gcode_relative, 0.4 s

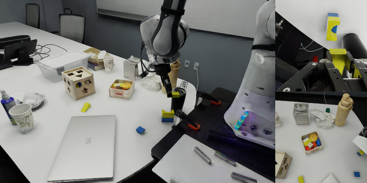R 325 -17 168, -27 -18 -95, 69 -72 -6, 29. Camera -13 594 599, 56 -64 -53, -75 -67 1

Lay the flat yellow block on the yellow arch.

G91 G1 X0.3 Y0.6 Z0.6 A0.0 B0.0 C0.0 S0.1
